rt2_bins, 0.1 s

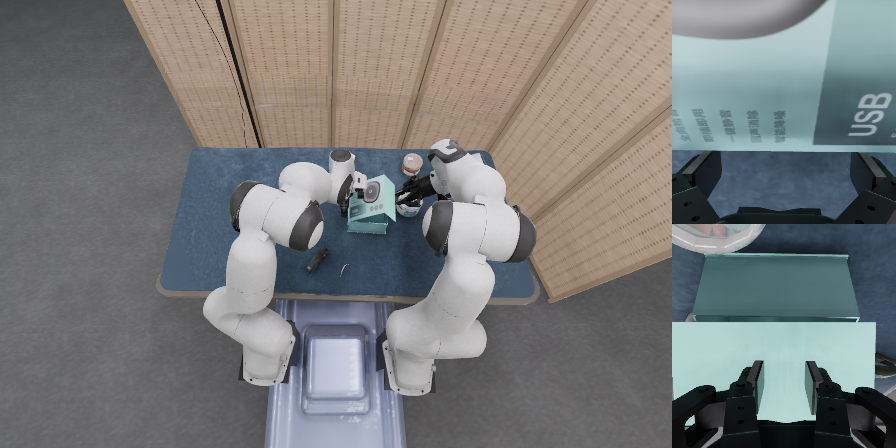R 531 -206 173, -1 70 -71, -100 -1 1, 30. L 533 3 78, -1 -9 -100, -100 -2 1, 85. Camera -144 12 1230, 46 2 -89, 6 -100 1

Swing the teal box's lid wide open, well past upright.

0 128 127 117 128 128 128 164 128 128 128 121 127 128 0
